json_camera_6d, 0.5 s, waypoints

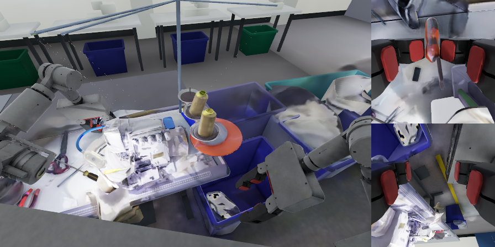R 223 299 678, -38 64 67, -9 70 -71, 106. L -435 31 979, 2 44 90, 99 -12 3, 4. Base. Head 8 45. Camera 774, 1 -71 -71
{"right": {"position": [0.223, 0.299, 0.678], "rotation": [0.922, 0.330, 0.203, -0.093, 0.695, -0.713], "gripper": 0.106}, "left": {"position": [-0.435, 0.031, 0.979], "rotation": [-0.123, -0.892, 0.436, 0.992, -0.120, 0.034], "gripper": 0.004}, "base": [0.000, 0.000, 0.000], "head": [0.141, 0.784]}

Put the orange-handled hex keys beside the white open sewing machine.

{"right": {"position": [0.222, 0.299, 0.678], "rotation": [0.922, 0.332, 0.202, -0.094, 0.695, -0.712], "gripper": 0.106}, "left": {"position": [-0.432, 0.053, 1.004], "rotation": [-0.126, -0.893, 0.433, 0.992, -0.123, 0.035], "gripper": 0.000}, "base": [0.000, 0.000, 0.000], "head": [0.139, 0.784]}
